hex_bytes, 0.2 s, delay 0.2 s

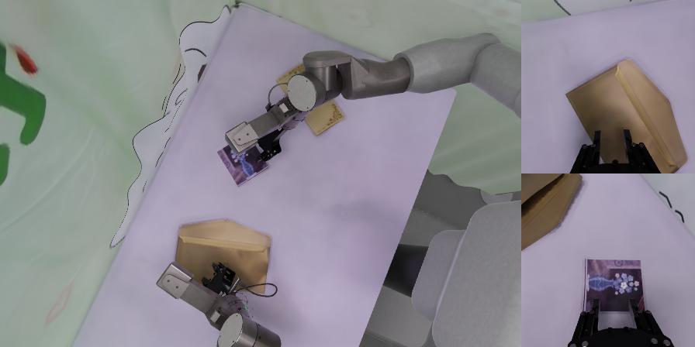R -13 891 189, -43 86 -27, -54 0 84, 41. L -106 881 -94, -33 88 34, 59 -9 81, 31. Camera 939, 0 99 15, 100 0 0

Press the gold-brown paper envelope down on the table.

8038017FD8008008006CC7D67E885B80E80080790E
